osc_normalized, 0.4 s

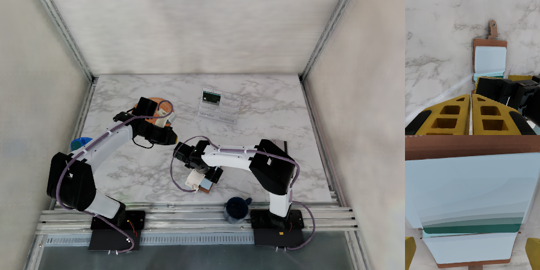R 194 -27 33, 21 -9 -97, 50 87 2, 92. L 274 91 142, 11 -62 -78, -36 -75 55, 0. Camera -173 -10 954, 51 -1 -86, -1 -100 1

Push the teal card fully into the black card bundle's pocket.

[-0.026, 0.014, 0.083, 0.118, 0.045, -0.545, -0.90, 0.000, 0.000, 0.000, 0.000, 0.000, 0.000, 1.00]
